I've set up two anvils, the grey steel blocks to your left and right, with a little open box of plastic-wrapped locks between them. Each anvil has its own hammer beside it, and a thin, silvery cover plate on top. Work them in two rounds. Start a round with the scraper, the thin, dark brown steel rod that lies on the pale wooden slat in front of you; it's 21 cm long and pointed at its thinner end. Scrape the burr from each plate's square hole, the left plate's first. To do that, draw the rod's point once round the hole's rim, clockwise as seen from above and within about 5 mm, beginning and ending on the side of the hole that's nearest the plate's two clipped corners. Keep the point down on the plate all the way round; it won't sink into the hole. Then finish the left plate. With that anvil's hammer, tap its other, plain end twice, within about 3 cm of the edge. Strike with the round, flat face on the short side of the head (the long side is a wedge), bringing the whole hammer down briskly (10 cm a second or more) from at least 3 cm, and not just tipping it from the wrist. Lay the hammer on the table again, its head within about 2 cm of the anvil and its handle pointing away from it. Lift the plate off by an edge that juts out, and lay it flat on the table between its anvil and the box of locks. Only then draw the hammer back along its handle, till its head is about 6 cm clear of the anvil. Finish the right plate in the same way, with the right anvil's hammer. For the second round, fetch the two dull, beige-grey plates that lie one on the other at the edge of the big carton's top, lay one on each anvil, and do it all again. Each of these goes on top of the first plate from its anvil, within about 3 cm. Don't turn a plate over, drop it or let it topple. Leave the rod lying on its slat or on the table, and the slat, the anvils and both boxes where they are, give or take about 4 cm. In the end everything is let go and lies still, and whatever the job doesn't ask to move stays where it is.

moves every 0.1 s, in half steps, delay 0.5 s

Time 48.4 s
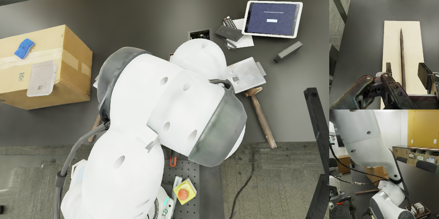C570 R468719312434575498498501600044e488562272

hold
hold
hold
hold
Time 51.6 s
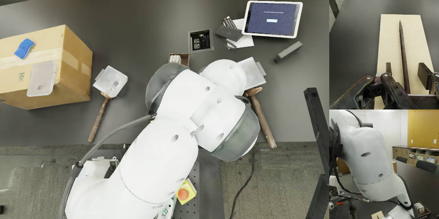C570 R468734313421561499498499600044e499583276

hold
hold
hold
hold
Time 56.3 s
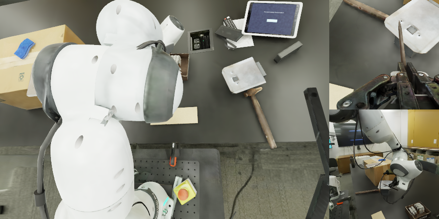C570 R422690357434574484476501597010e465559282

R497540520501502494491
R501544519
R501538519
R499534520
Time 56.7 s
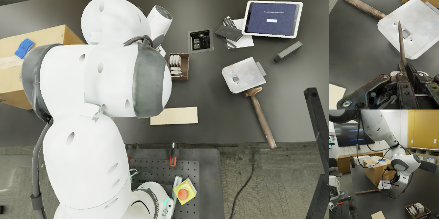C570 R418689361439578482472500596010e461559283

R497532520503502495491
R497532520505502495491
R497530520505502495491
R497526520
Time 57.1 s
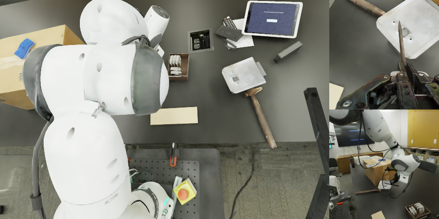C570 R418692361440578482472501596010e460561284

R497522518
R497518518
R497518518
R497516518
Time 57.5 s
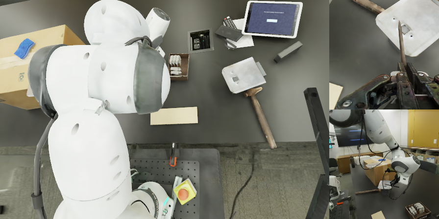C570 R418694361440578482473501596010e461562285

R496514516
R498510510
R499506506
hold
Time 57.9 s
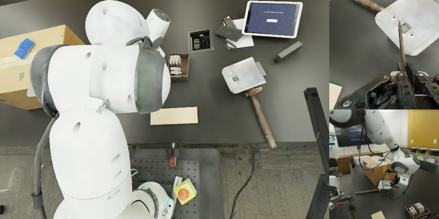C570 R418695362441579483473501596010e460563285

hold
hold
hold
hold
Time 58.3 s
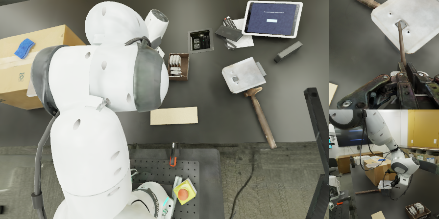C570 R418697363442579484473500596010e460564286

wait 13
R499498498500500498491
hold
hold
R500498498501500494491
R500498498501500494491
R500498498502500492491
R502500499500500492491
R505500497500500492491
R509502498500502492491
R511504499501502490491
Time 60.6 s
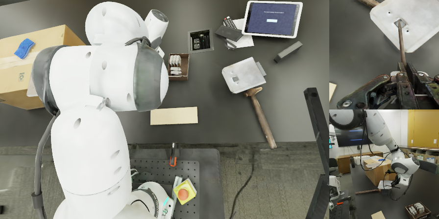C570 R418697364442580484473500596010e459564286

R509504498499502489491
R507502498498502491491
R502502499500500494491
R502502500501500494491
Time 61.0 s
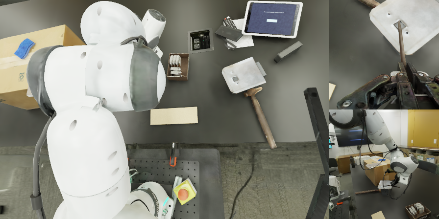C570 R417697364443581485473499596010e458563286

hold
R500502500501500494491
hold
hold
